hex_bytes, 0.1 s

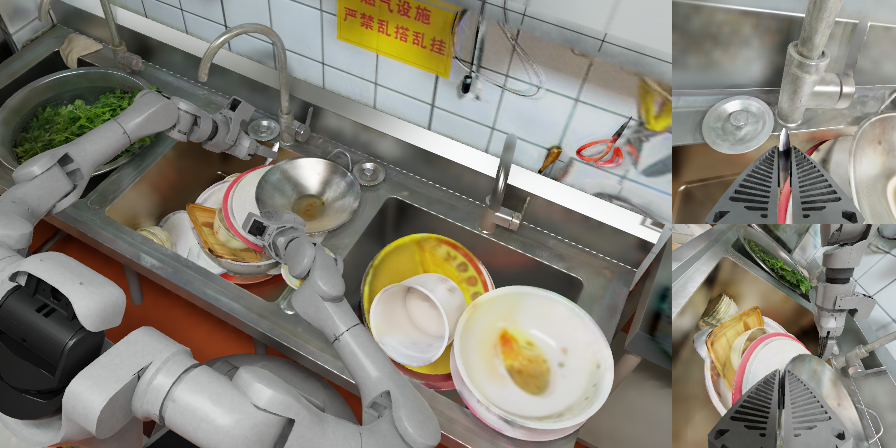R -157 1124 887, -37 54 75, 45 -60 66, 5. L -164 1196 1162, 51 75 42, 74 -15 -65, 15. Camera 1418, 1 79 61, 100 -1 0

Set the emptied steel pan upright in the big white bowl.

84F84A7B7800800800FFF800800800800800800FFF
